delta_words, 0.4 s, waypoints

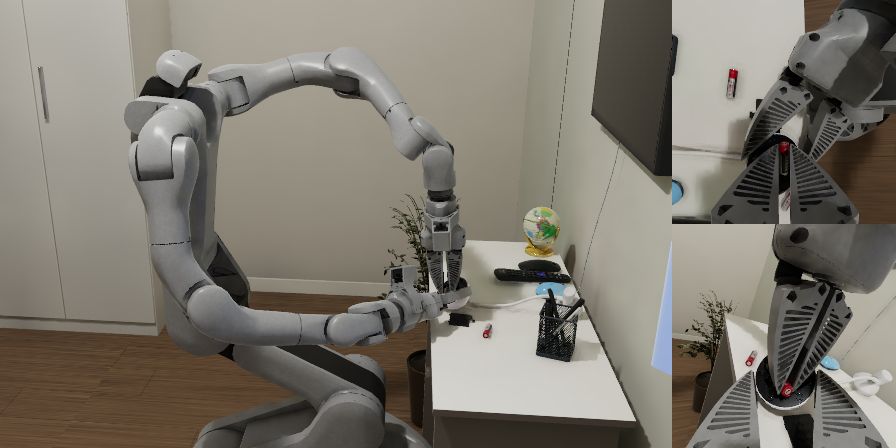R 275 776 1637, 63 17 76, 75 -39 -54, 87. L 264 763 1628, 11 99 5, -98 10 15, 12. Base. Camera 817, 0 34 94, 100 0 0

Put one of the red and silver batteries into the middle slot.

R right 0 tipaway 0 close 9 L right 5 down 8 away 3 tipaway 8 ccw 6 tipright 1 close 12 B500500500
